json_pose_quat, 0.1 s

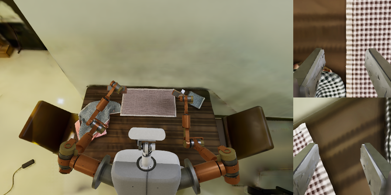R 692 -277 83, 62 -13 -78, -42 -89 -18, 33. L 665 282 119, 30 -1 -95, -1 -100 1, 32. Camera -133 -17 1427, 50 3 -86, 5 -100 -1
{"right": {"position": [0.692, -0.277, 0.083], "rotation": [0.013, -0.912, 0.235, -0.334], "gripper": 0.033}, "left": {"position": [0.665, 0.282, 0.119], "rotation": [0.003, 0.989, -0.003, 0.150], "gripper": 0.032}}

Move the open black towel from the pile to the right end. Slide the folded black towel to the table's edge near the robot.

{"right": {"position": [0.675, -0.296, 0.082], "rotation": [0.018, -0.876, 0.376, -0.302], "gripper": 0.039}, "left": {"position": [0.614, 0.302, 0.121], "rotation": [0.003, 0.992, -0.002, 0.124], "gripper": 0.037}}
